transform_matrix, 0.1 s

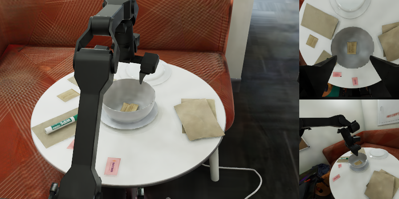R 493 -37 137, 14 -1 -99, -20 -98 -2, 86. Camera -437 -162 790, 79 5 -62, 6 -100 0
matrix: 0.971 -0.197 0.135 0.493 -0.198 -0.980 -0.009 -0.037 0.134 -0.018 -0.991 0.137; gripper: 0.086

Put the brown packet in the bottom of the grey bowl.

matrix: 0.951 -0.195 0.240 0.474 -0.196 -0.980 -0.019 -0.035 0.239 -0.029 -0.971 0.195
